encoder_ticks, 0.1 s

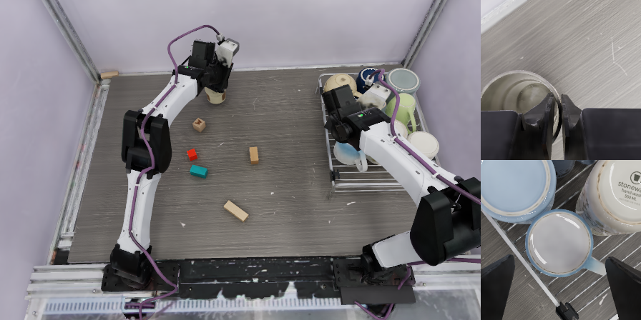R joints 19 81 63 -41 42 47, 335 -283 177, 59 -50 -64, -64 -77 1, 89. L joints -19 140 123 -24 9 13, 595 81 105, 65 -39 -64, -56 -83 -6, 8. Camera -178 0 942, 50 3 -87, -1 -100 -5
2268,2972,2768,1578,2524,2582,89,1831,3642,3450,1775,2152,2194,8

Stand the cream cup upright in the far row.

2267,2986,2773,1577,2531,2600,89,1832,3639,3436,1790,2157,2189,0
